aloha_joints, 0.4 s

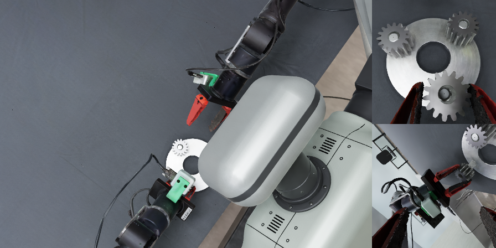R joints 10 126 -36 -37 -29 131, 243 -41 168, 1 88 -47, -60 -37 -71, 68. L joints 1 126 -37 43 48 1, 203 94 52, -1 -67 -74, -100 2 0, 42. Camera 166 137 1205, 10 -14 -98, -81 -59 0
[0.024, 2.200, -0.643, 0.755, 0.834, 0.023, 0.45, 0.169, 2.202, -0.625, -0.652, -0.499, 2.287, 0.73]

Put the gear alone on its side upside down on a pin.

[0.080, 2.215, -0.702, 0.783, 0.806, 0.071, 0.00, 0.169, 2.202, -0.625, -0.652, -0.499, 2.287, 0.73]
